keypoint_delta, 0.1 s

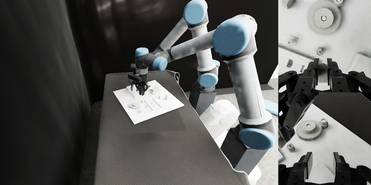R -35 621 936, -21 64 -74, -96 0 28, 30. L 13 611 867, 0 100 -1, -75 1 66, 11. Camera 696, 0 57 82, 100 1 0

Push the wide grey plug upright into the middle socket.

R500500500505500499496500501 L548516469513499501486500508
